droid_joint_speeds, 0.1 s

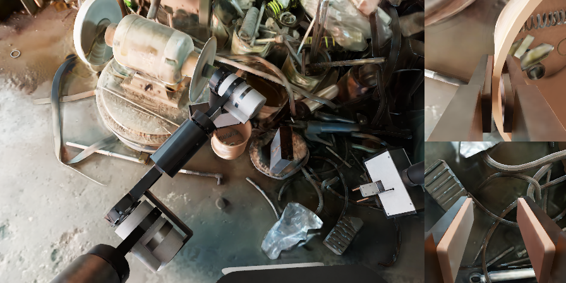R joints -70 88 71 -120 22 135 -67, 354 -233 222, -1 12 -99, 99 17 1, 27. L joints -128 -110 131 -60 -12 100 -55, 576 139 141, 0 -1 -100, 17 -98 1, 4. Camera 222 201 950, 37 -6 -93, -5 -100 5

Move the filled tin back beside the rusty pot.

[0.00, 0.00, 0.00, 0.00, 0.00, 0.00, 0.00, 0.65, -0.07, -0.07, 0.00, 0.33, 0.03, -0.26, -0.20, 1.00]
